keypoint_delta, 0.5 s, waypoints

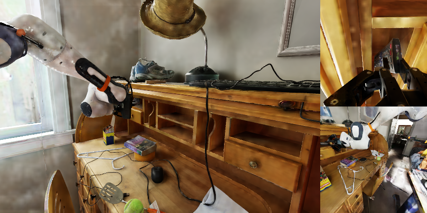R -170 169 975, 44 5 89, -3 100 -4, 16. Camera 459, 0 19 98, 100 -2 0

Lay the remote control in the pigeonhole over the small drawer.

R510522510502480502501530497
